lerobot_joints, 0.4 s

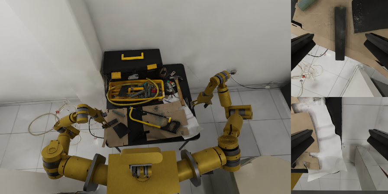R joints -48 41 86 -98 58 136 27, 420 -458 111, -4 2 -100, 3 -100 -2, 91. L joints 34 63 -43 -117 -65 114 -22, 363 276 74, 9 -19 -98, -90 -43 0, 86. Camera -102 -21 1358, 46 -1 -89, -6 -100 -1
{"right_j1.pos": -47.9, "right_j2.pos": 41.2, "right_j3.pos": 85.8, "right_j4.pos": -98.5, "right_j5.pos": 58.1, "right_j6.pos": 135.6, "right_j7.pos": 27.1, "right_grip.pos": 100, "left_j1.pos": 34.3, "left_j2.pos": 63.2, "left_j3.pos": -42.7, "left_j4.pos": -117.2, "left_j5.pos": -65.3, "left_j6.pos": 114.2, "left_j7.pos": -21.5, "left_grip.pos": 94}

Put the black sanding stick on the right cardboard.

{"right_j1.pos": -47.9, "right_j2.pos": 41.2, "right_j3.pos": 85.8, "right_j4.pos": -98.5, "right_j5.pos": 58.1, "right_j6.pos": 135.6, "right_j7.pos": 27.1, "right_grip.pos": 100, "left_j1.pos": 37.9, "left_j2.pos": 62.3, "left_j3.pos": -41.2, "left_j4.pos": -117.0, "left_j5.pos": -61.4, "left_j6.pos": 110.9, "left_j7.pos": -19.4, "left_grip.pos": 47}
